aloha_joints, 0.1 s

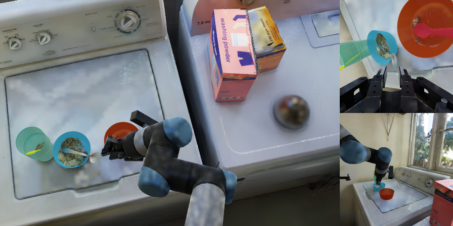R joints -205 -83 126 -119 -49 -7, 483 100 134, 13 67 -73, -35 -66 -67, 22. Camera 151 -12 1274, 35 -7 -94, -19 -98 0
[-3.583, -1.454, 2.194, -2.082, -0.847, -0.118, 0.26]

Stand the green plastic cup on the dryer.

[-3.580, -1.532, 2.132, -1.947, -0.859, -0.121, 0.26]
